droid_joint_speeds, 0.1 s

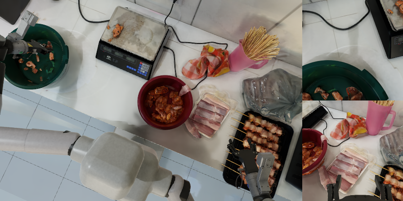R joints -64 46 105 -124 47 61 70, 261 -417 273, 73 32 -61, 40 -92 -1, 70. L joints -47 111 46 -91 -56 55 -54, 343 574 177, 41 -7 -91, -22 -97 -2, 26. Camera 190 -41 1078, 11 4 -99, 38 -93 0

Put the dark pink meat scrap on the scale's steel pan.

[0.00, 0.00, 0.00, 0.00, 0.00, 0.00, 0.00, 0.00, -0.38, -0.05, 0.44, -0.16, -0.51, -0.46, 0.46, 0.68]
